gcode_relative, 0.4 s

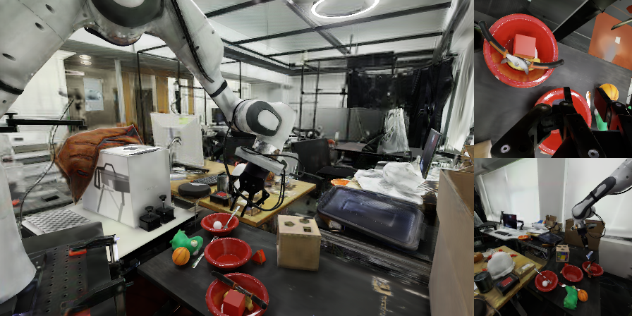R 541 -41 263, -48 7 -88, -51 79 34, 33. Camera 164 -563 564, 57 80 -21, 82 -58 1

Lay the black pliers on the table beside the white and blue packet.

G91 G1 X21.1 Y-29.6 Z-29.0 A0.4 B1.4 C2.9 S33.0
